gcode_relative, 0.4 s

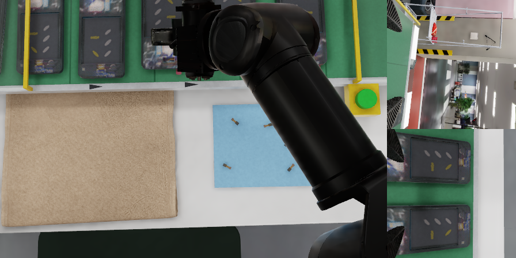R 602 -197 76, 34 0 -94, 0 -100 0, 94. L 497 362 165, 100 9 -4, 9 -99 8, 95. Camera 341 -201 840, 12 2 -99, -2 -100 -3

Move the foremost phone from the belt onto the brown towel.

T1 G91 G1 X0.1 Y30.6 Z0.1 A0.1 B-0.1 C-0.5 S94.6
T2 G91 G1 X0.0 Y0.0 Z0.0 A0.0 B0.0 C0.0 S94.6
